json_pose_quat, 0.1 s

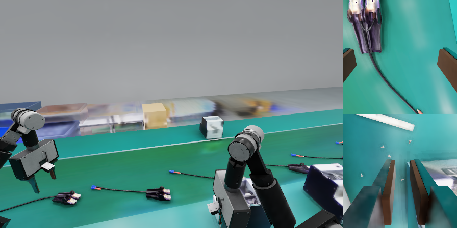R 491 -154 113, 9 4 -100, 99 7 9, 12. L 648 524 146, 0 0 -100, -99 17 0, 70. Base. Camera 117 -1 626, 94 1 -34, 0 -100 -2
{"right": {"position": [0.491, -0.154, 0.113], "rotation": [0.020, 0.679, 0.733, 0.043], "gripper": 0.012}, "left": {"position": [0.648, 0.524, 0.146], "rotation": [0.001, 0.645, -0.764, 0.000], "gripper": 0.070}, "base": [0.000, 0.000, 0.000]}

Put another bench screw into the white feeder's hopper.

{"right": {"position": [0.484, -0.153, 0.074], "rotation": [0.019, 0.581, 0.814, 0.025], "gripper": 0.011}, "left": {"position": [0.649, 0.524, 0.146], "gripper": 0.069}}
